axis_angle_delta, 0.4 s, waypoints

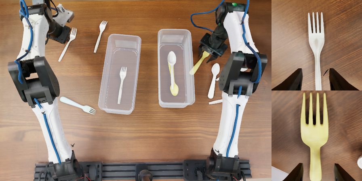R 445 -272 31, -22 19 -96, -63 -77 -1, 37. L 535 316 59, 25 -9 -96, -41 -91 -2, 34. Camera 22 28 908, 31 -1 -95, -2 -100 0

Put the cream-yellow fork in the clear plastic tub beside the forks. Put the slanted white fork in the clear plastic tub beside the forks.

right position: 0.2 0.4 -2.0; rotation: -0.93 -0.25 0.27 2.0; gripper: 3.8
left position: -0.4 -0.2 -4.8; rotation: -0.05 0.91 0.41 3.6; gripper: 3.5
